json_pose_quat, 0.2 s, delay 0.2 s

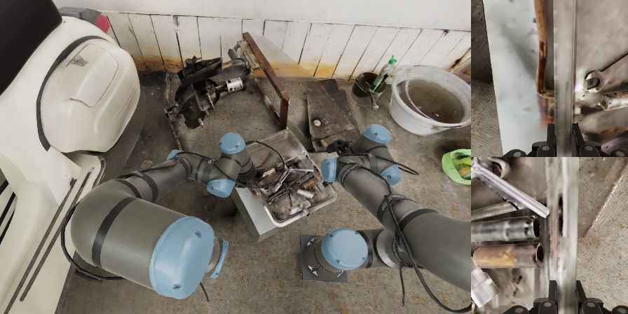R 286 -312 251, -12 22 -97, 48 -84 -25, 17. L 258 -7 250, 1 -29 -96, 48 -84 26, 16. Camera -161 48 1202, 49 2 -87, 7 -100 1
{"right": {"position": [0.286, -0.312, 0.251], "rotation": [0.125, -0.958, -0.255, 0.030], "gripper": 0.017}, "left": {"position": [0.258, -0.007, 0.250], "rotation": [0.143, 0.958, 0.246, -0.033], "gripper": 0.016}}

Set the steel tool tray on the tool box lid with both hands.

{"right": {"position": [0.278, -0.285, 0.250], "rotation": [0.126, -0.958, -0.256, 0.031], "gripper": 0.000}, "left": {"position": [0.251, 0.020, 0.250], "rotation": [0.142, 0.958, 0.247, -0.033], "gripper": 0.000}}
